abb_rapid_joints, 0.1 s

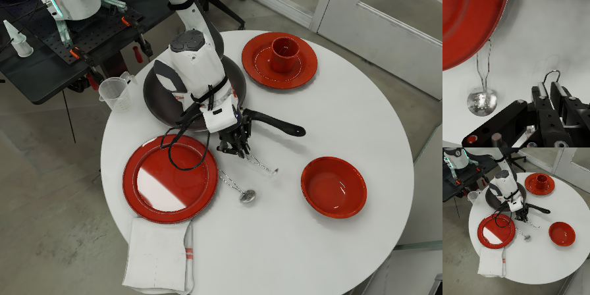R joints -11 54 8 -100 -10 183 -4, 749 -26 50, 48 5 -88, -11 99 0, 12. Camera 922 -329 741, -30 35 -89, 75 67 1
MoveAbsJ [-11.3,54.5,7.7,-99.8,-9.9,182.9,-4.5], vmax, fine, tool0;
g_MoveTo 12.4;

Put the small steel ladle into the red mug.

MoveAbsJ [-10.8,51.8,7.4,-101.9,-9.6,181.7,-3.9], vmax, fine, tool0;
g_MoveTo 0.0;
